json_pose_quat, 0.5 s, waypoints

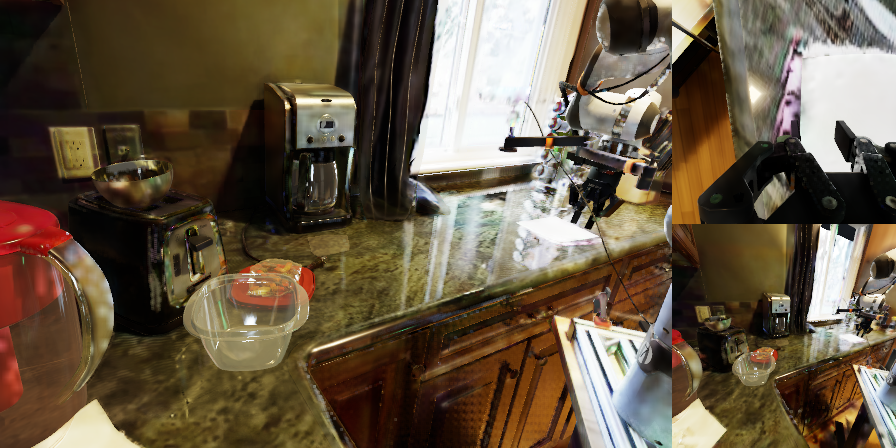R 549 35 49, -18 19 -97, 74 67 0, 40. Camera -595 344 409, 87 30 -38, 35 -94 5
{"arm": {"position": [0.549, 0.035, 0.049], "rotation": [0.120, -0.400, -0.907, -0.052], "gripper": 0.040}}

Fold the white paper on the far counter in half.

{"arm": {"position": [0.540, 0.035, 0.019], "rotation": [0.119, -0.400, -0.907, -0.052], "gripper": 0.039}}
